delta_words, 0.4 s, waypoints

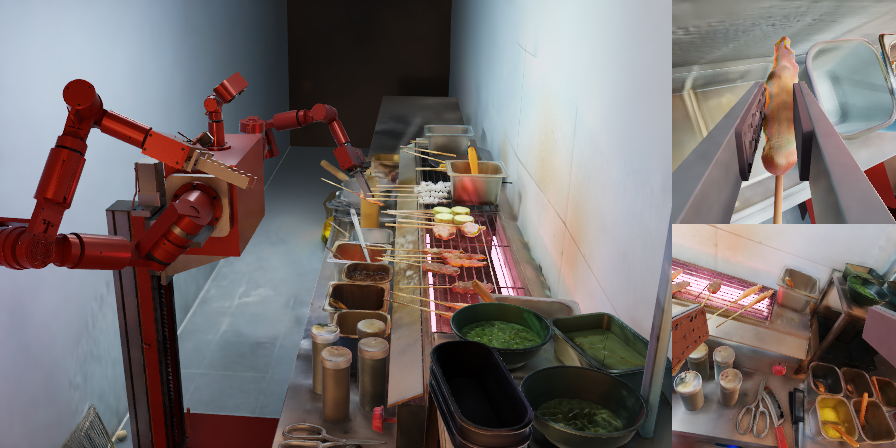R -164 373 1252, 92 38 -11, -1 -27 -96, 94. L 107 720 2245, 42 78 -46, -36 -32 -87, 15. Camera 904, 0 34 94, 100 0 0

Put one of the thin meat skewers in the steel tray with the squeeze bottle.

R right 0 L left 24 down 64 near 15 tipnear 3 ccw 1 tipright 1 close 5
